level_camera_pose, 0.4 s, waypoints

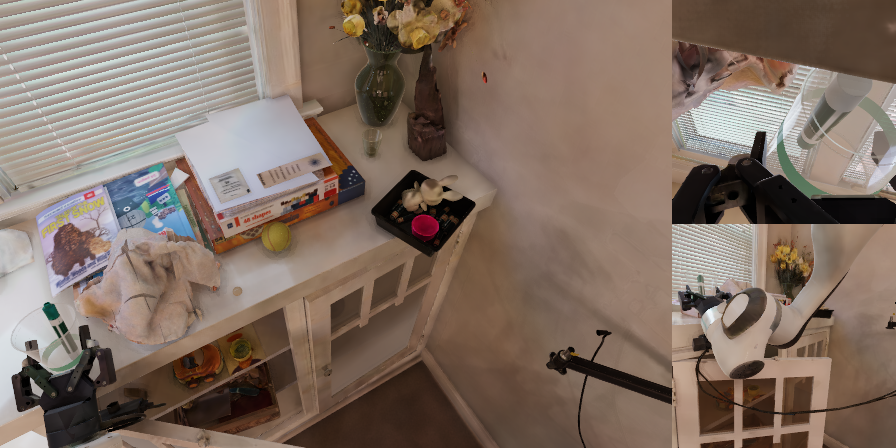R -451 667 296, -28 -47 84, -96 7 -28, 78. Camera 1153, 1 78 62, 100 -1 0
R387667324472453584404507472078

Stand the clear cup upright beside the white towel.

R388669324467449579407506465078
